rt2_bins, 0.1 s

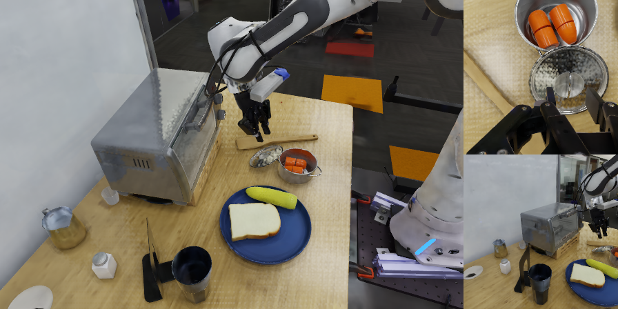R 473 -127 111, -42 4 -91, 33 94 -11, 39. Camera 365 550 653, 22 -70 -68, -95 -30 0

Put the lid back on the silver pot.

0 128 128 126 128 129 127 141
